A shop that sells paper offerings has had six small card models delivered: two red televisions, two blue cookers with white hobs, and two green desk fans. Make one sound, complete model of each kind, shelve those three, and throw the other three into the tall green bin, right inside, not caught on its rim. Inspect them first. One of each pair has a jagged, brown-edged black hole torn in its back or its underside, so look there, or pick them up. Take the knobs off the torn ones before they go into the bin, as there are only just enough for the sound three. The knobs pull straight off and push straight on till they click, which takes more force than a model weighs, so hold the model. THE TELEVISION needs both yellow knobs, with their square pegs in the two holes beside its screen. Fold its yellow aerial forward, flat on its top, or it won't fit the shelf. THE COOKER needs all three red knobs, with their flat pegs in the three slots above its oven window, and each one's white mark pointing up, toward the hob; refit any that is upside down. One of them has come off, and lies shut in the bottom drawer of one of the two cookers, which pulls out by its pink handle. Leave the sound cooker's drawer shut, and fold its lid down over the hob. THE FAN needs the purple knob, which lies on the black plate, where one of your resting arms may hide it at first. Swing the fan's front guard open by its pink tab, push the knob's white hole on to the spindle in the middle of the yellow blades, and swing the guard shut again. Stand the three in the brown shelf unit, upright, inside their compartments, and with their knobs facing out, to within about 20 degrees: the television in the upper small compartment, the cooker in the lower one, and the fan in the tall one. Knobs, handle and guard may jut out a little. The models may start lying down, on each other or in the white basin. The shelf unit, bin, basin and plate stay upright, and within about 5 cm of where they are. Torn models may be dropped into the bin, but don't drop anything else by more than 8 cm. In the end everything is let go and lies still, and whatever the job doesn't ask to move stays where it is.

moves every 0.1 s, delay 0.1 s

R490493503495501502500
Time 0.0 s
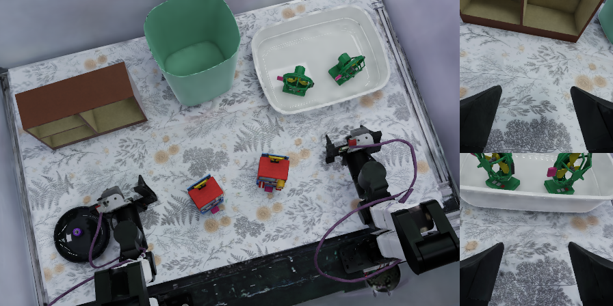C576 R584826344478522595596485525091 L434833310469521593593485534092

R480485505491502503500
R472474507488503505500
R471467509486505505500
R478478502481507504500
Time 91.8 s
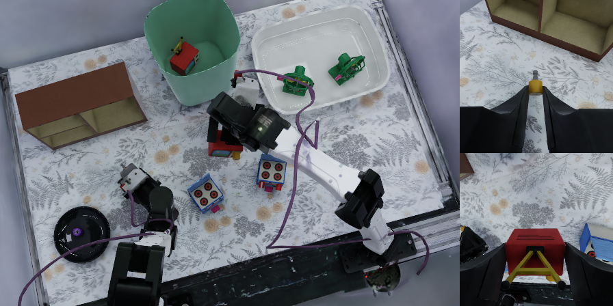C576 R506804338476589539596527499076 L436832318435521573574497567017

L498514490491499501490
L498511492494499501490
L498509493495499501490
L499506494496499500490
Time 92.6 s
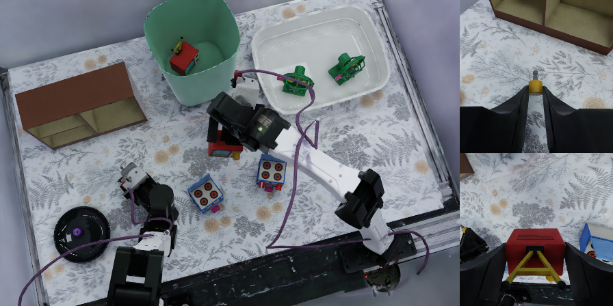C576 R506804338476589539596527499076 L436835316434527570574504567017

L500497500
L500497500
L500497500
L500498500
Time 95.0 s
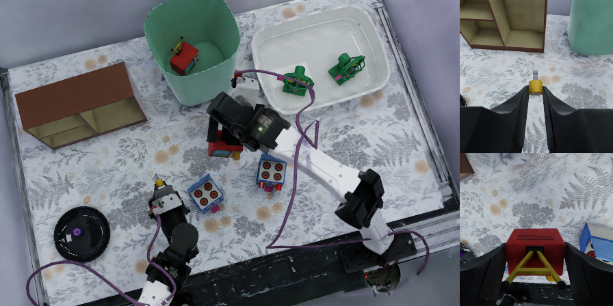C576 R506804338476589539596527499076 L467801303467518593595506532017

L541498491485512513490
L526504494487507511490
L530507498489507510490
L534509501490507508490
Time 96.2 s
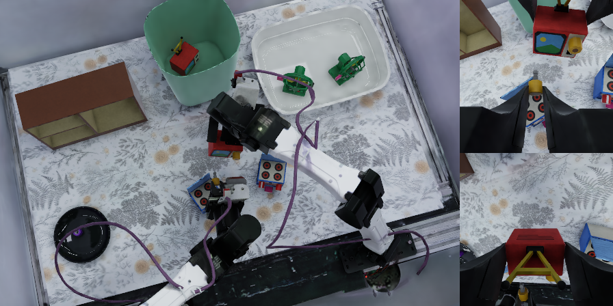C576 R506804338476589539596527499076 L497803304486532594597525506017

L534517508493508503490
L534518507493508504490
L529515504494508503490
L522508507496506501490
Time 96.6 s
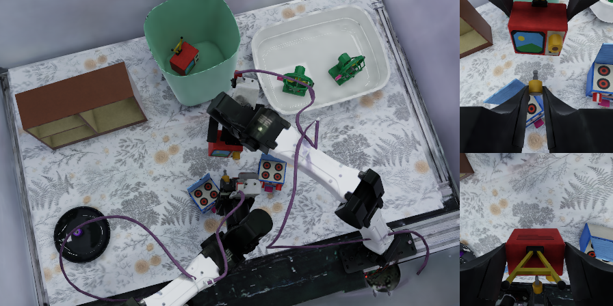C576 R506804338476589539596527499076 L504807306488536593596528502017

L516505510497505500490
L513503510497504500490
L511503512498504501490
L508502513498503501490
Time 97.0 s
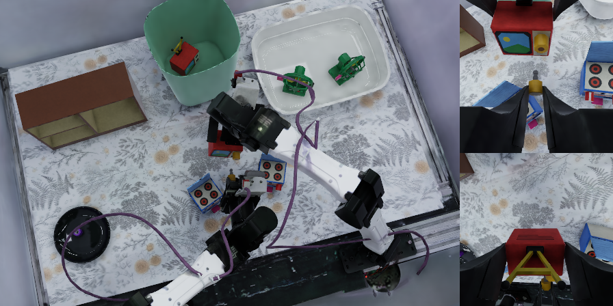C576 R506804338476589539596527499076 L507809307491537592596528498017

L508502514499503501490
L509501512499503501490
L509501512499503501490
L509501512499503501490
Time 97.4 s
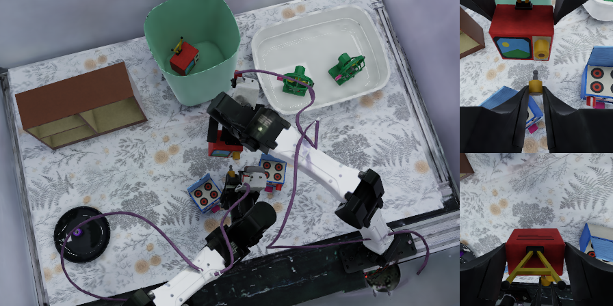C576 R506804338476589539596527499076 L506809309490538592596528498017

L508501510499503501490
L508501508499503501490
L509501506498503501490
L508501506498503501490
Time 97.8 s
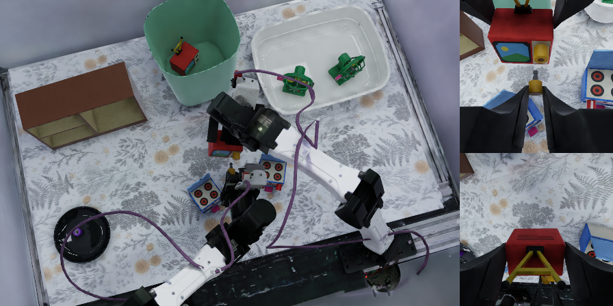C576 R506804338476589539596527499076 L507809311491537592596528498017

L508501505498503501490
L506503504
L503504501
L501503500
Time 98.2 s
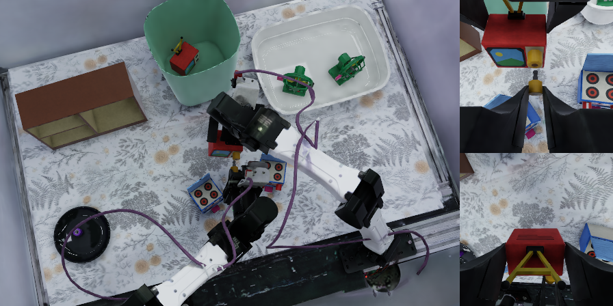C576 R506804338476589539596527499076 L509809312493538592596528496017

hold
hold
hold
hold
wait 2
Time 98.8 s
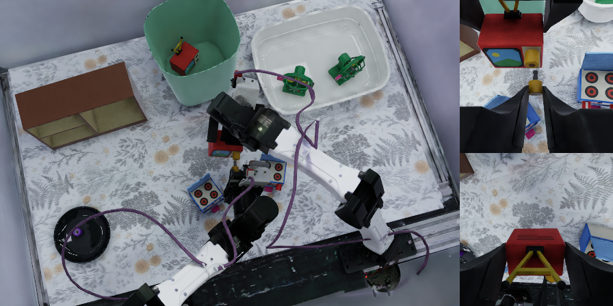C576 R506804338476589539596527499076 L509810312493539592596529495017

hold
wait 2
L498498497
L497498494501500499490
L497498494
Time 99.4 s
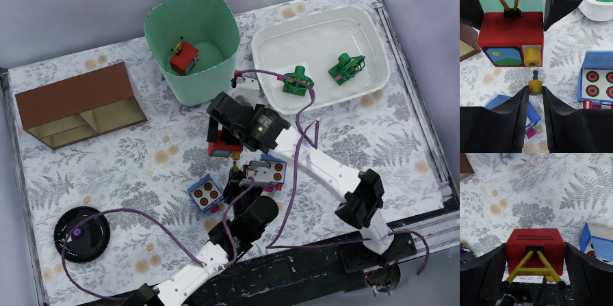C576 R506804338476589539596527499076 L509810312493539592595529495017

L497498494
L497498494
L497498494
L497498494
L497498497
L497499500
L499501504
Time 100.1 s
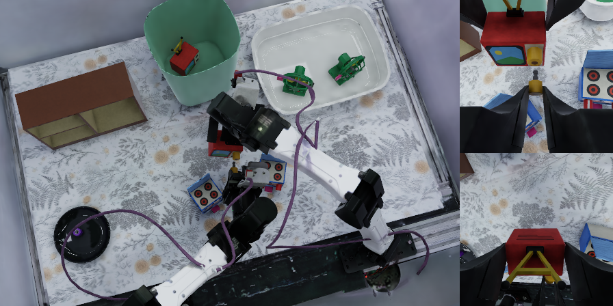C576 R506804338476589539596527499076 L508809311493539592596529495017

L499502507
L499502507
L500503506
L503502505
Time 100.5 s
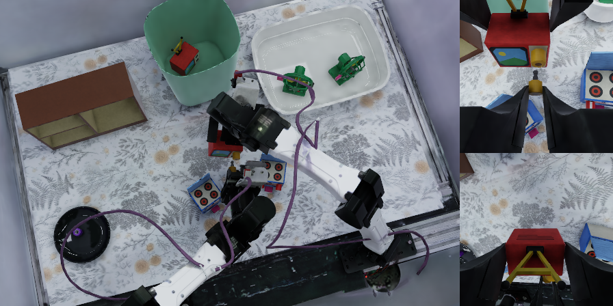C576 R506804338476589539596527499076 L507809312492539592596529496017

L504502504
L504503504
L504503504
L503503504
L502503503
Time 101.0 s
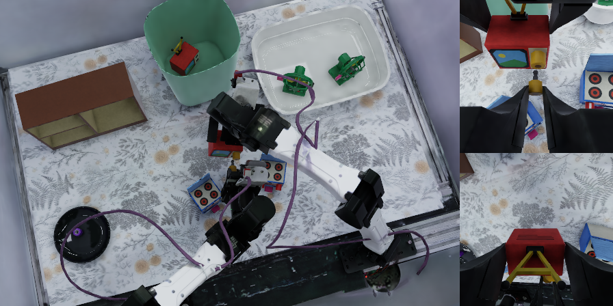C576 R506804338476589539596527499076 L508809313493538592596528495017

L501503502
hold
hold
hold
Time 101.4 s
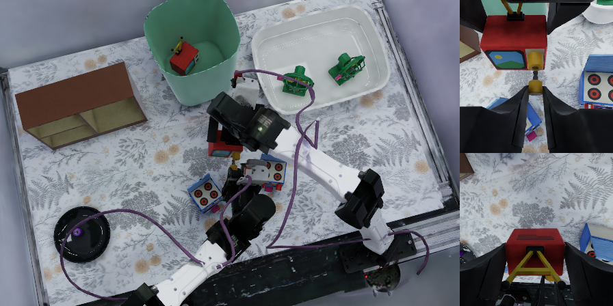C576 R506804338476589539596527499076 L508810313493538592596528495017

hold
L500500500
L500500501
L500500503
L500500504
L500499504
L501497504
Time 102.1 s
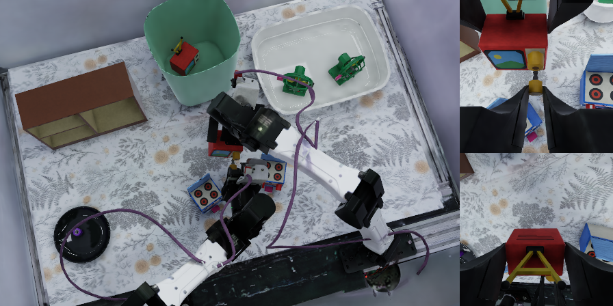C576 R506804338476589539596527499076 L507811314493539592595529495017

L502495504
L502495505
L502495505
L503495505
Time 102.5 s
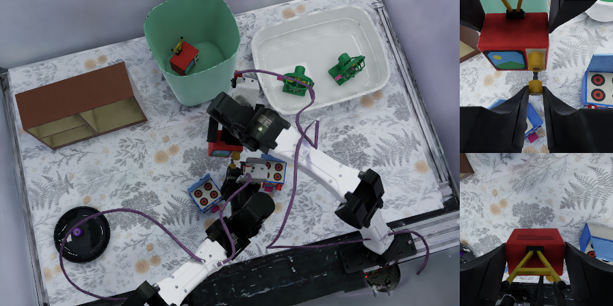C576 R506804338476589539596527499076 L507811314493539592595530495017

L504494505
L504493506
L504493507
L503492507502501498490
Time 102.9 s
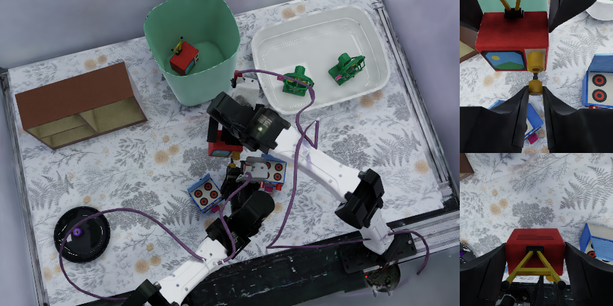C576 R506804338476589539596527499076 L507812315493540591595530495017

L503492508502501498490
L503492510502501498490
L503492512503500498490
L503493514503500498490
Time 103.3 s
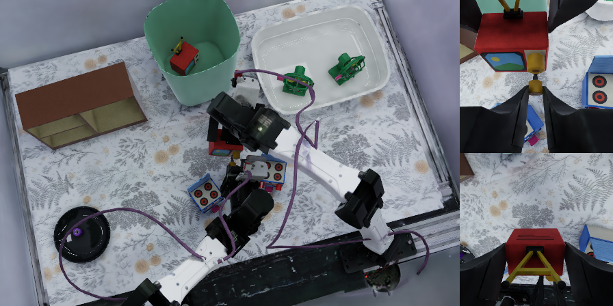C576 R507804339476588541596527498076 L507812316493540591595530494017

R500500497 L503493514503500498490
R500501496 L503493515502500497490
R500501495497498500490 L502493516502500497490
R499501493497498500490 L502493516502500497490
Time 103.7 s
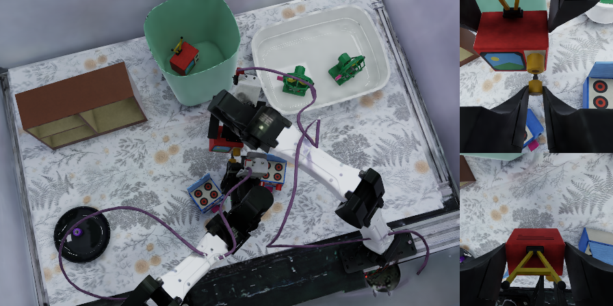C576 R507804341477587543596527497076 L507812318494540592595530494017

R499502491497498500490 L502493517502499497490
R499502490497498500490 L502492515503499497490
R499502490497498500490 L503491513503499497490
R499502490497498499490 L503489510503500497490
